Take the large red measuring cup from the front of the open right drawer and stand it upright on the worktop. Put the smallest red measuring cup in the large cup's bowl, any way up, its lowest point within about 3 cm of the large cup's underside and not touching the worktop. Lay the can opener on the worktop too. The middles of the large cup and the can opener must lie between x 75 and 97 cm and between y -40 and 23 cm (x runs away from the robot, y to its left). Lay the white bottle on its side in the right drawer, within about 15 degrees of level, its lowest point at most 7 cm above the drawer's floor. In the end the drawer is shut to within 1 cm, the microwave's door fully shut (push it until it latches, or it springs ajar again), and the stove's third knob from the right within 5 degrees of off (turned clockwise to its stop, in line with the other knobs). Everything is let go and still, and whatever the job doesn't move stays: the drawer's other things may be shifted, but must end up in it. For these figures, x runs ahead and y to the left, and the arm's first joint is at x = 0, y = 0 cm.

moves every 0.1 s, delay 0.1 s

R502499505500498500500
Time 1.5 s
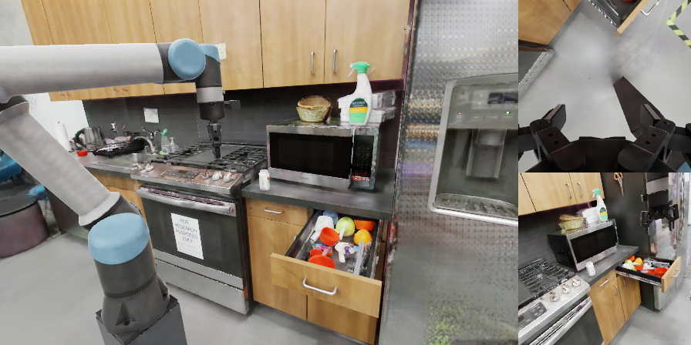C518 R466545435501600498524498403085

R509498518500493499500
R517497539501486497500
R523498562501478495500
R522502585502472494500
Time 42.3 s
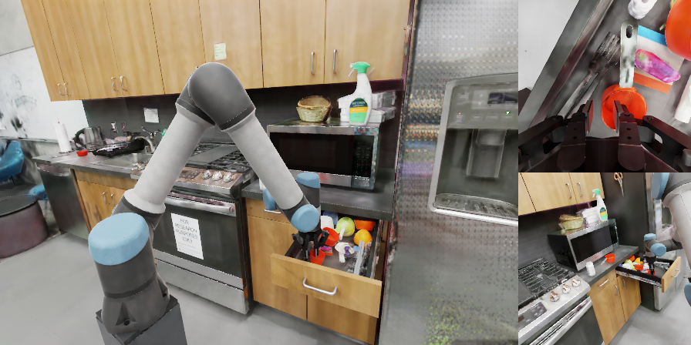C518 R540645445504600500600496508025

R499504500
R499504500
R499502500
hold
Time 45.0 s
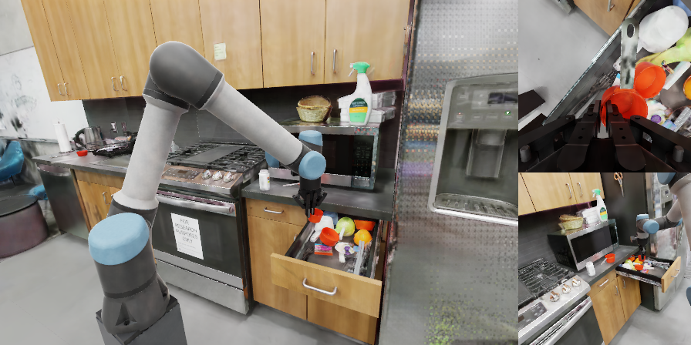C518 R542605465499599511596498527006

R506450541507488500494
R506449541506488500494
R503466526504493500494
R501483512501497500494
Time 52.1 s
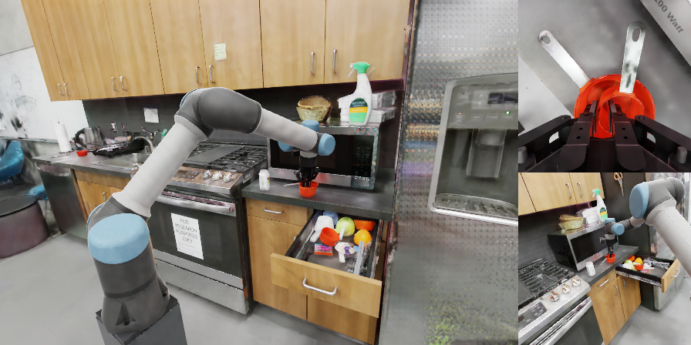C518 R549608524497598517593497538013

hold
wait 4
R502476495
R503453490
R510446481499508501509
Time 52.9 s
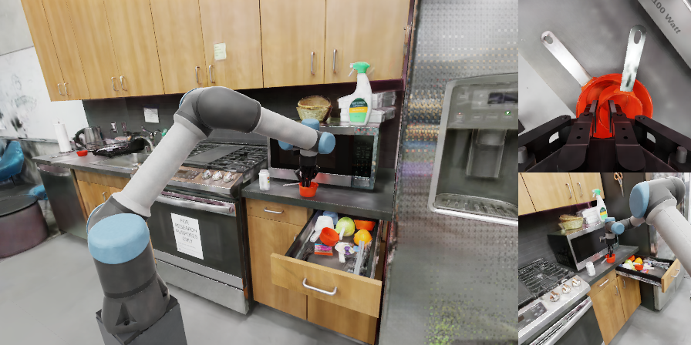C518 R550601523496599517593497538013

R515455476497516502509
R520463471496521503518
R521463470496521503509
R515476480498513502508
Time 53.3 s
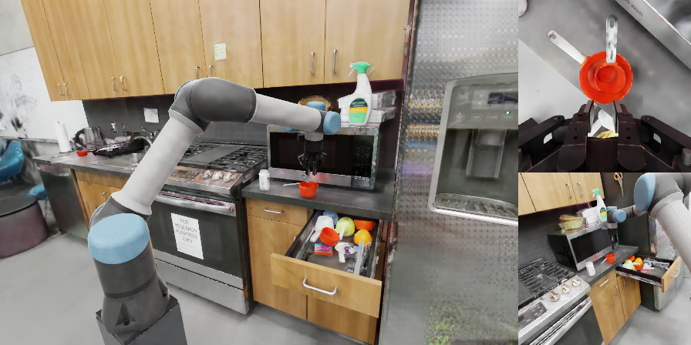C518 R556585512496599513599502514031

R507488491499506500500
R501498499
R501498499
hold
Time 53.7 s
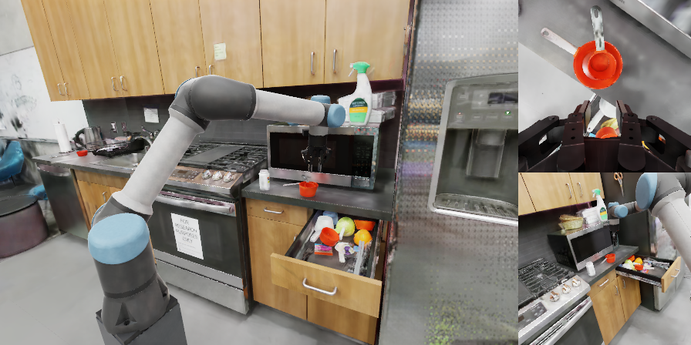C518 R557584511497599513599502512031

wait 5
R509513490499505501500
R530546466496516503500
R551585434493530506500
R558611412492539507500
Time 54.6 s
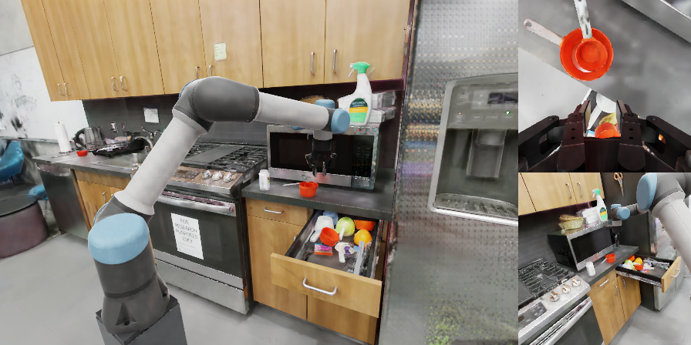C518 R570602496496600509599505487031

R535576439495526505500
R524567444495523504500
R514549459496516504500
R511542466496514503500
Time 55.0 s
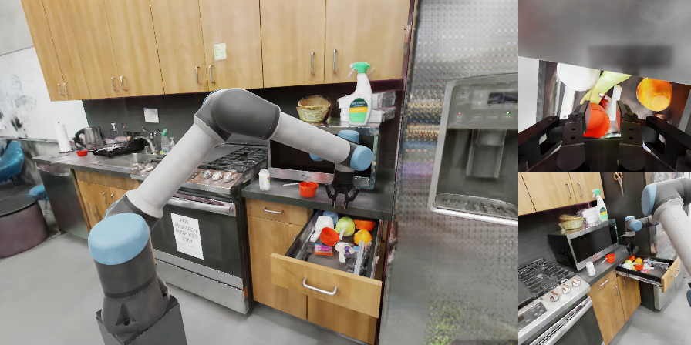C518 R580623477493600505591508460031

R501515491499503501500
R498507499
R497506500
R498504500
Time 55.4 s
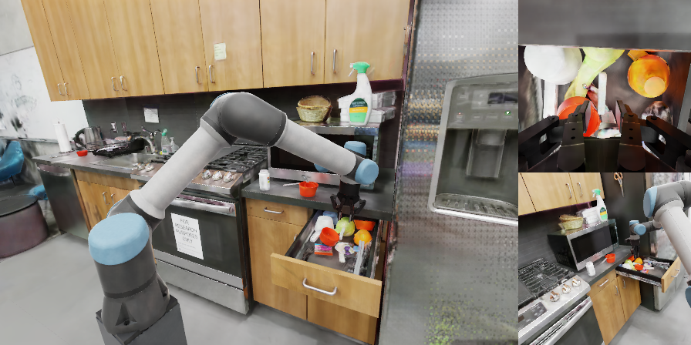C518 R580626475493600504590508458031

R498504500
R499503500
R499503500
R499502500
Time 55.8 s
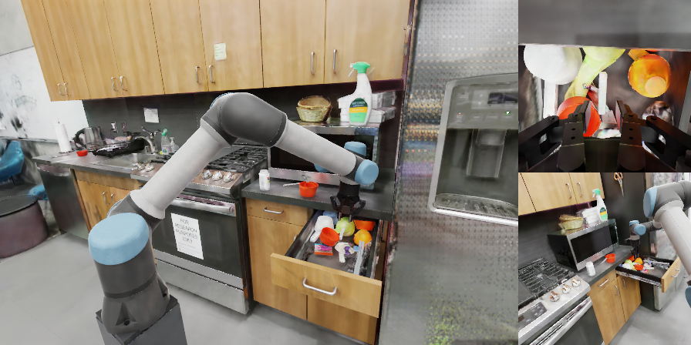C518 R580627475493600504590508458031

hold
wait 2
R499507501
R499512502
R498515502
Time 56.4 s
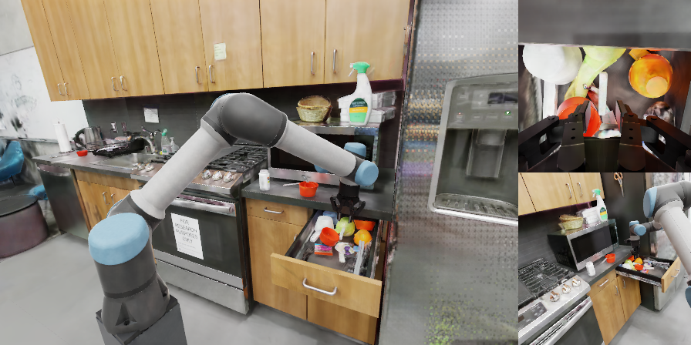C518 R580629475492600504590508458031

R498514502
R498513501
R499512502
R499509502
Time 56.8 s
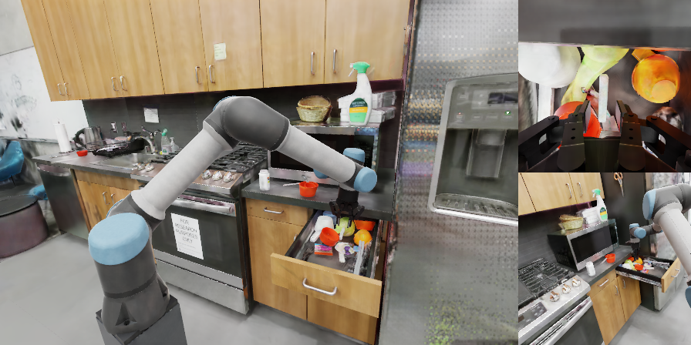C518 R579633476492600504590508458031

R499508502
R499507501
R499508501
R499507501
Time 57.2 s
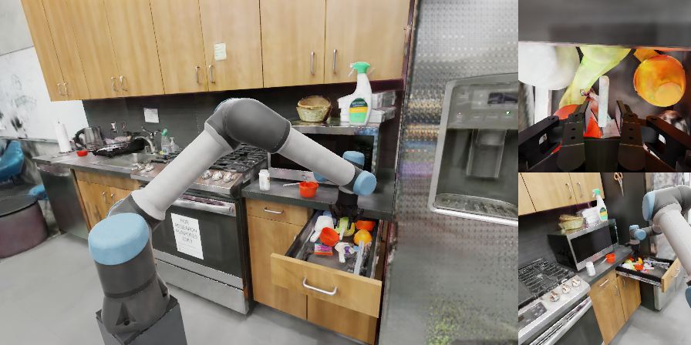C518 R579636476492600504590508458031

R499506501
R499506501
R499506501
R499505501
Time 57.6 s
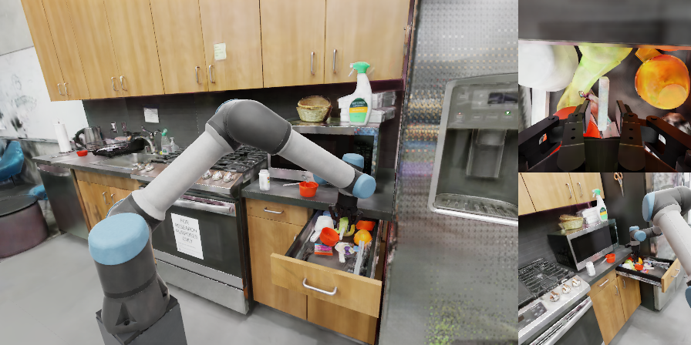C518 R579638476492600504590508458031

R499504501
R499504501
R499504501
R499503501
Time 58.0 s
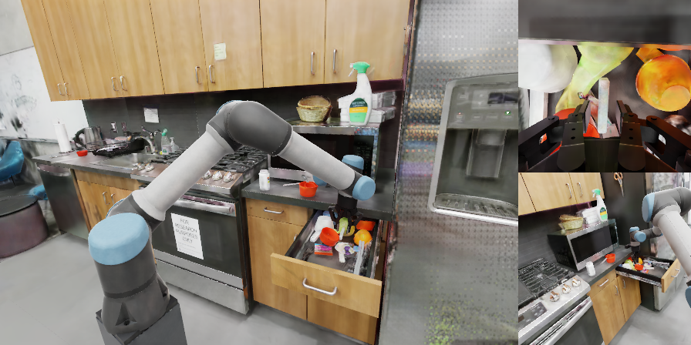C518 R579640476492600504590508458031

R500503501
R500503501
R500503501
R500503501
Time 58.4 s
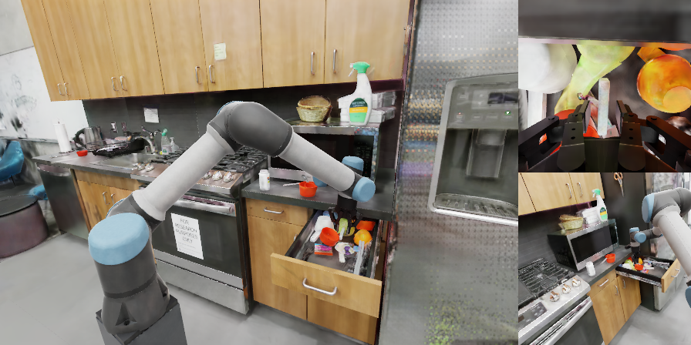C518 R579641476492600504590509458031

R500503501
R499503501
R499503501
R499503501
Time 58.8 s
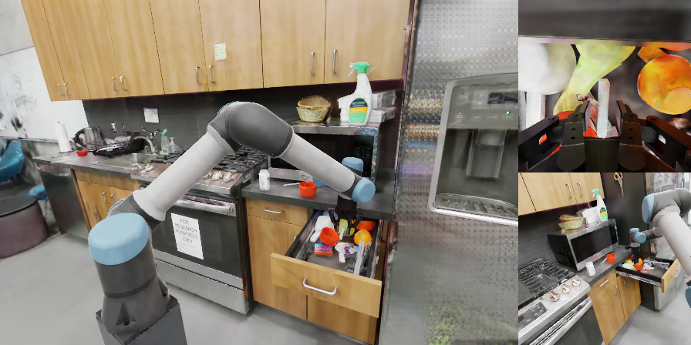C518 R578642476492600504590508458031

R500503501
hold
hold
hold
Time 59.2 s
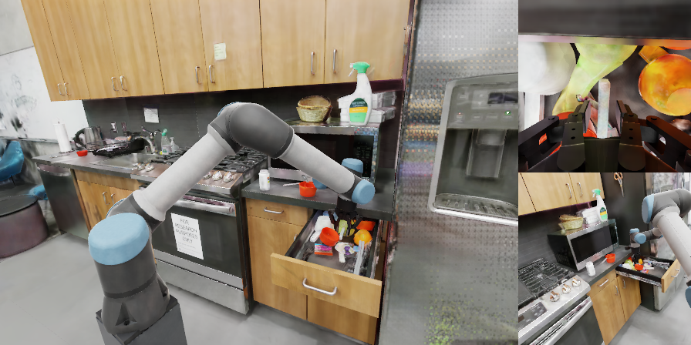C518 R578643476492600504590509458031

hold
R500499501500500500469
R500499501500500500469
R500499501500500500472
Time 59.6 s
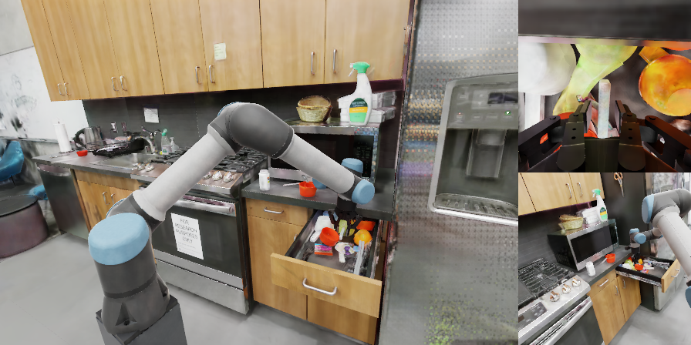C518 R578643476492600504590509458014

R501499500500500500486
R500500500500500500487
R500500500500500500487
R500500500500500500487
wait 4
R505499497501505500490
R510498495501509500490
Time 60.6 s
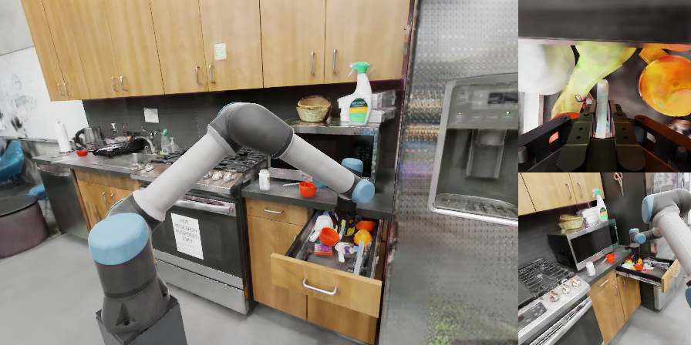C518 R579642476492600504590509457013

R514497493502513500490
R514497492502512499490
R510489495508508497490
R505482498513503495490
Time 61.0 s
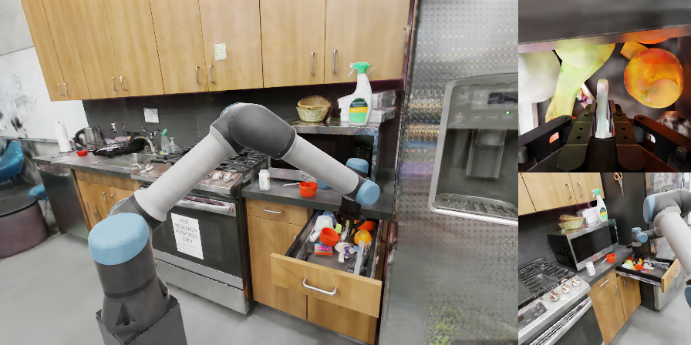C518 R583641474494599509583510445012

R502476500516501493490
R502476500516500493490
R501476499517500493490
R501475498517500493490
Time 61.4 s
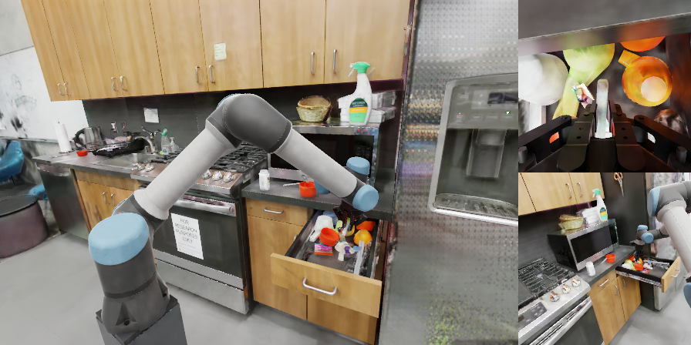C518 R583634474502595532584516447012

R500475498517500492490
R501476498517500492490
R500478498517500492490
R501479498517501493490
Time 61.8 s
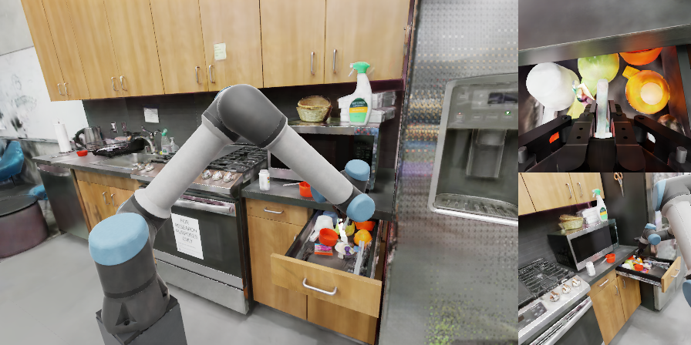C518 R582627474510585552585520451012

R501480499516500493490
R502480500517500493490
R502481500517500492490
R502482500517501492490
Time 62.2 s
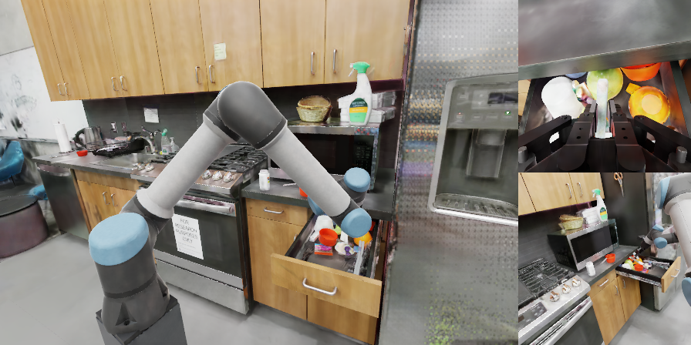C518 R582622475516573567586523455012

R502485500516500493490
R501487500516500493490
R503479504511500496490
R505471507506501498490
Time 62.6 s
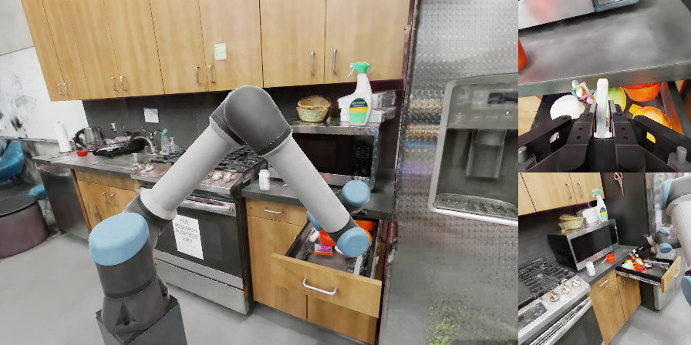C518 R583615476521557580588524460012

R507465512499499500490
R507466514497498500490
R504467515491492500490
R501468513487489501490
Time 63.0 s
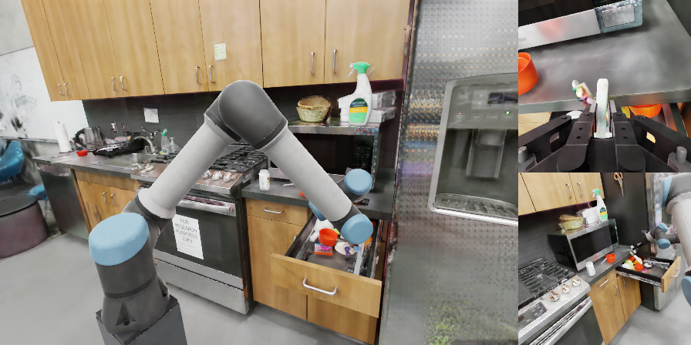C518 R585606480518560578589524461012

R498467512484485501490
R498467512484486501490
R498468513484485500490
R498468513484486500490
